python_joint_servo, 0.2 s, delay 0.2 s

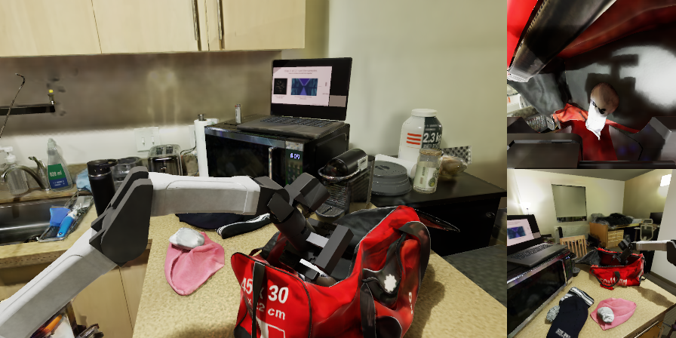R joints -17 147 134 -41 -2 75, 613 -136 117, 57 -14 -81, -82 -2 -57, 74. Camera 115 -529 561, 61 72 -34, 75 -65 -4
arm.servo_j([-0.296, 2.573, 2.342, -0.722, -0.036, 1.312])
arm.gripper.move(0.074)

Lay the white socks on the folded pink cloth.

arm.servo_j([-0.280, 2.596, 2.350, -0.711, -0.015, 1.374])
